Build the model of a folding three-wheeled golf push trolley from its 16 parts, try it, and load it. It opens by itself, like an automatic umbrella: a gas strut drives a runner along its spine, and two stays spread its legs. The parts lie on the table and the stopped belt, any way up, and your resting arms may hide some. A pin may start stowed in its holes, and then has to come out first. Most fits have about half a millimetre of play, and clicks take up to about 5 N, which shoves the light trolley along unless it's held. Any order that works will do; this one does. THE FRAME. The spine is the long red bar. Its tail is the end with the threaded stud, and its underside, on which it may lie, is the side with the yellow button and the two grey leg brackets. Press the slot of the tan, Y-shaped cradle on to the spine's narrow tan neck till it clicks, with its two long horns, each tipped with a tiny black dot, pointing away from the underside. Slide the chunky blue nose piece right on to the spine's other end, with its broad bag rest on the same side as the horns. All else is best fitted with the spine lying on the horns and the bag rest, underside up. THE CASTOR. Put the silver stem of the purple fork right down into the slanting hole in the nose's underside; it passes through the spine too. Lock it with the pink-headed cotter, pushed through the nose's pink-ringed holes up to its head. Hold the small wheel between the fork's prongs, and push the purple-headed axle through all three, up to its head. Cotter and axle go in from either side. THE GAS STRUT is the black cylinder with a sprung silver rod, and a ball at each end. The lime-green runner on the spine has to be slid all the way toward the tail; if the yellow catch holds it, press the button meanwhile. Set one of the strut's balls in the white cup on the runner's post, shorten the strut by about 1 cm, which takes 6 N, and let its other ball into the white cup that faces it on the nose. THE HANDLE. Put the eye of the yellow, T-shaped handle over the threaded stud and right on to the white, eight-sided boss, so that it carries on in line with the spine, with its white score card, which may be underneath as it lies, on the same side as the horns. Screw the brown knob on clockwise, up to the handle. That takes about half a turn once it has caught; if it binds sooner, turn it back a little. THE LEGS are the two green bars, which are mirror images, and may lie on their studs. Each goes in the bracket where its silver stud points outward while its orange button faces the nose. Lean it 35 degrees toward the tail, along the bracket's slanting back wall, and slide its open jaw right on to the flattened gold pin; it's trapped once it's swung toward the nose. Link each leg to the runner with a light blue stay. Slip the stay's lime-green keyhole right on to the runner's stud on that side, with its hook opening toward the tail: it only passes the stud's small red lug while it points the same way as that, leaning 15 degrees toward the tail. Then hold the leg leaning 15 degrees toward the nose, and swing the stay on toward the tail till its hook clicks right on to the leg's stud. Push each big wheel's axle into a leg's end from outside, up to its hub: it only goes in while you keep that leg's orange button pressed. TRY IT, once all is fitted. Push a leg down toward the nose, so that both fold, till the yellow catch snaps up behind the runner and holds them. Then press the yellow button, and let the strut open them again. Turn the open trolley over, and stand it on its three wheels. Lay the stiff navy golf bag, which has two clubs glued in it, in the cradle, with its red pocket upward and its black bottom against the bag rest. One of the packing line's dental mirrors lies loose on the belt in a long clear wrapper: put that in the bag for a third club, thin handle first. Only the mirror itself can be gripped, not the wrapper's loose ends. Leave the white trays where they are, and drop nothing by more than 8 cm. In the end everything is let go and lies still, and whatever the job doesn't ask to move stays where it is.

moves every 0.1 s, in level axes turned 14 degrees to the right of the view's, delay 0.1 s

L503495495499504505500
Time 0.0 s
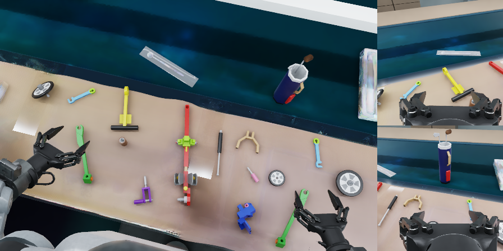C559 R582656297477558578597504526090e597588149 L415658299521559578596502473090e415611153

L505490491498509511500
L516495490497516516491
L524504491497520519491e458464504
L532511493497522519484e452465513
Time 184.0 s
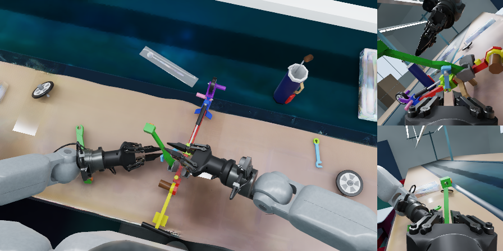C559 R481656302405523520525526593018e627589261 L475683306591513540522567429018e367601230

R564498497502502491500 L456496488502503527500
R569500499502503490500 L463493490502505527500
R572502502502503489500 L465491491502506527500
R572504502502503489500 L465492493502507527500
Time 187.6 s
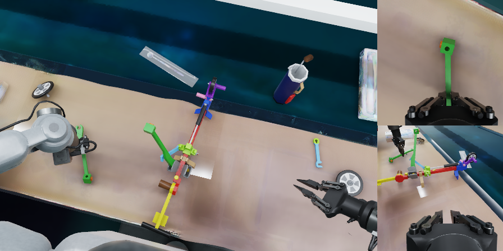C559 R571656299426561529538503592018e637561199 L408701293498600503411500454010e360583226

L501501499500500500492
L501490499
L501480499
L502471502500500499492
L504467503501500497492
L524464499500497490492
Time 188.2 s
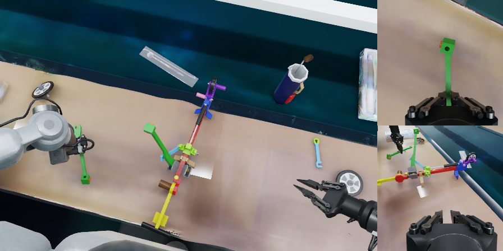C559 R571656299426561529538503592018e637561199 L409693291500600502411501454010e360579225

L543463495498495484492
L556469493498495482492
L559475491498495482492
L562478488497496482492
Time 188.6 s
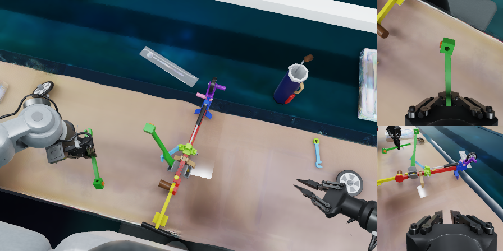C559 R571656299426561529538503592018e637561199 L429681288522597499417518447010e359573223

L562479489496496483492
L565481488496496483492
L565481488496496483492
L564481486495496483492e505531502
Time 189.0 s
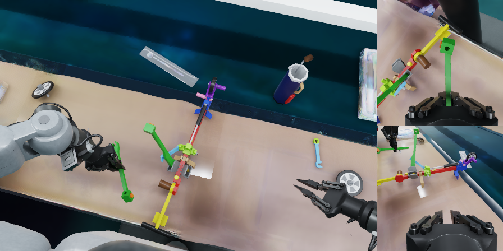C559 R571656299426561529538503592018e637561199 L455673282546589495428534439010e360578225

L564482485495496483492e508537501
L564482485494496482492
L564481486494496482492
L563483488493496482492
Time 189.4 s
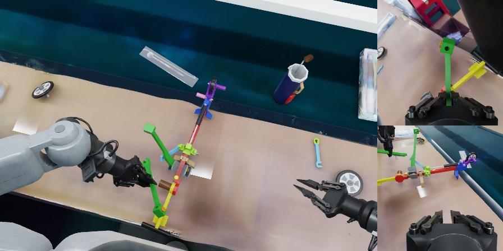C559 R571656299426561529538503592018e637561199 L483666277567574492442545432010e363593227

L563483487492497481492
L552491494492497483492
L542497499493497484492e523541496
L522506506495498489492e517529494
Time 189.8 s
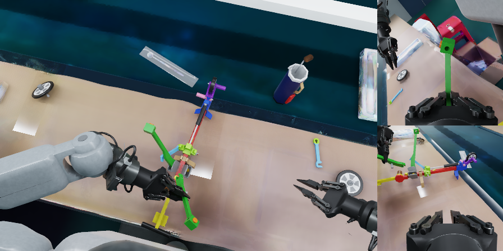C559 R571656299426561529538503592018e637561199 L508660272584553489458551425010e370609228

L506511511497499494492
L499508511
L500502505
L500499502
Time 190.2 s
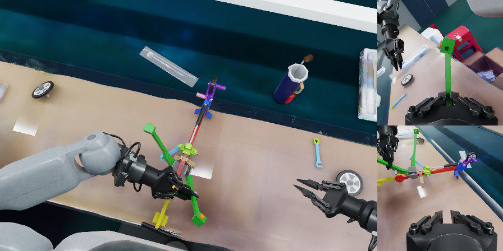C559 R571656299426561529538503592018e637561199 L511663275588546488463551422010e375616227

L500498502
L500498502
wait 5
L499501502
L497502504499501501492
L497502504
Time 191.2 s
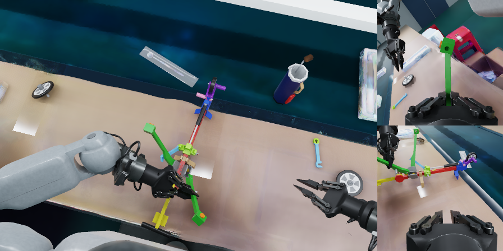C559 R571656299426561529538503592018e637561199 L511663275588546488463551422010e375616227

L498503504
L498505502
L498505503
L499503502
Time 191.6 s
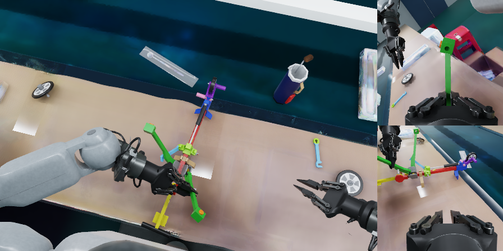C559 R571656299426561529538503592018e637561199 L510664277588546487462550422010e375617228

hold
hold
L500501499
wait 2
L500502499499501500492
L500502499
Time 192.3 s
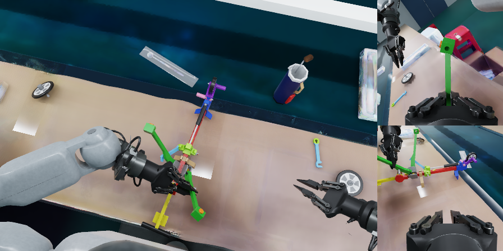C559 R571656299426561529538503592018e637561199 L510664277588546487462550422010e375617229

hold
hold
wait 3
L499501501
L499502502500500499492
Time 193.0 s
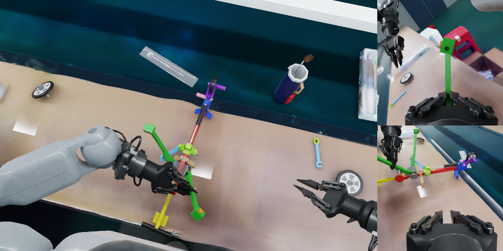C559 R571656299426561529538503592018e637561199 L510665277588546486462549422010e376617229

L498505504
L497507506
L497508507
L498507507
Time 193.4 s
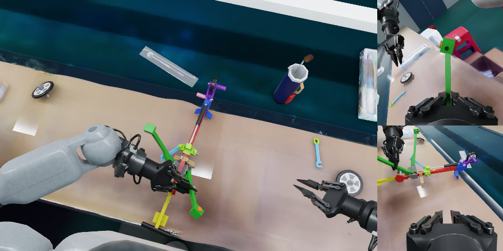C559 R571656299426561529538503592018e637561199 L509666279588545486462550422010e376618229

L498506505
L498505503
L498505503
L498506504
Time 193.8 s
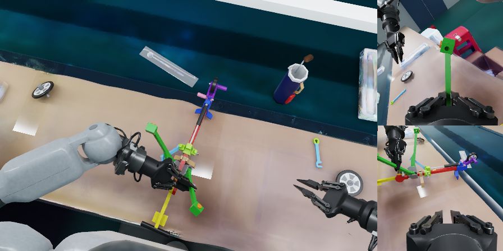C559 R571656299426561529538503592018e637561199 L509668280588545486462550422010e377619230

L497505503
L498503502
L498504503
L499503502
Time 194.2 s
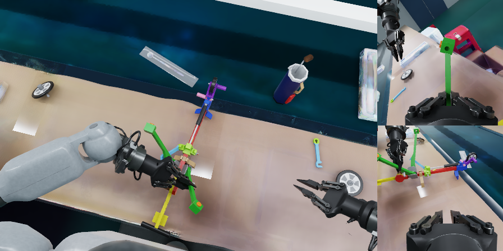C559 R571656299426561529538503592018e637561199 L508669282588545486462550422010e377619230

L499502501
hold
hold
R504493500503497497500 L500501500500500500514
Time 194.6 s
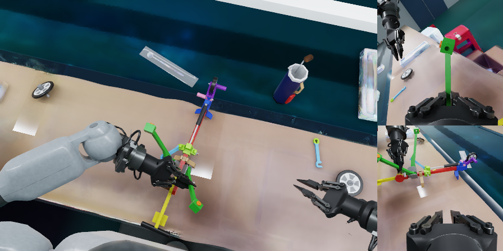C559 R571656299426561529538503592018e637561199 L508670282588545486462550422010e377619230

R508486500505494494500 L500501500500500500514
R510487505510489489500 L500500500500500500511
R511493508514485486500
R509499511515483485500 L503493494501498501500
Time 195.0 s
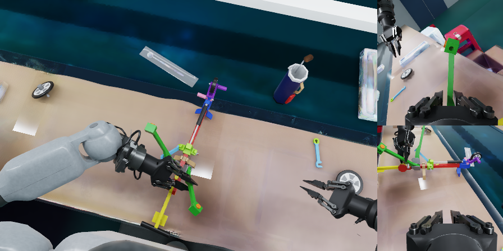C559 R575653299431567527527490596018e637561198 L508670282588545486462550422022e377619230

R509505512515483484500 L505485488502497503500
R507508514515482484500 L507479483502498503500
R506510513514482484500 L507478485503497502500
R506511514514482484500 L507480486503497502500
